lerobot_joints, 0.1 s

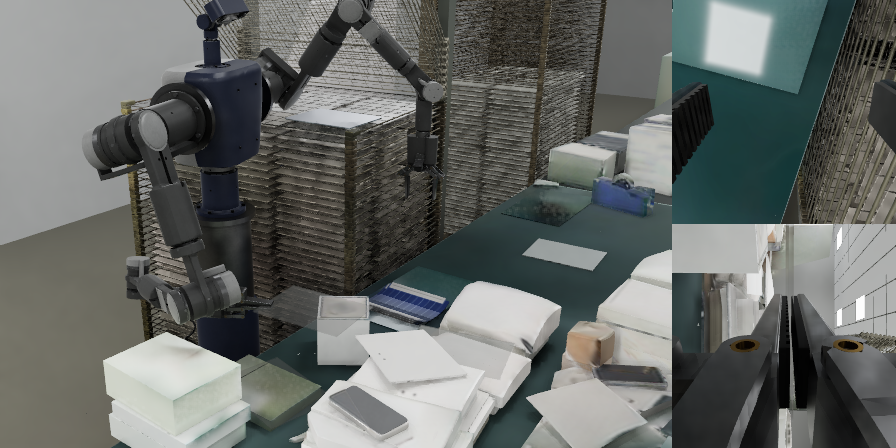R joints -70 83 -51 -100 -74 130 13, 237 -226 155, 99 17 -1, 0 1 100, 2. L joints -52 100 109 -103 151 46 121, 461 408 260, 1 -2 -100, -100 2 -1, 75. Camera 943 -1677 951, -32 88 -34, 94 34 0
{"right_j1.pos": -69.9, "right_j2.pos": 83.4, "right_j3.pos": -51.3, "right_j4.pos": -100.1, "right_j5.pos": -73.7, "right_j6.pos": 129.7, "right_j7.pos": 12.5, "right_grip.pos": 3, "left_j1.pos": -52.4, "left_j2.pos": 99.7, "left_j3.pos": 108.6, "left_j4.pos": -103.4, "left_j5.pos": 151.4, "left_j6.pos": 45.7, "left_j7.pos": 121.4, "left_grip.pos": 100}

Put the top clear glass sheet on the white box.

{"right_j1.pos": -68.9, "right_j2.pos": 83.9, "right_j3.pos": -51.1, "right_j4.pos": -100.2, "right_j5.pos": -73.1, "right_j6.pos": 128.6, "right_j7.pos": 12.5, "right_grip.pos": 0, "left_j1.pos": -52.4, "left_j2.pos": 99.7, "left_j3.pos": 108.6, "left_j4.pos": -103.4, "left_j5.pos": 151.4, "left_j6.pos": 45.7, "left_j7.pos": 121.4, "left_grip.pos": 100}
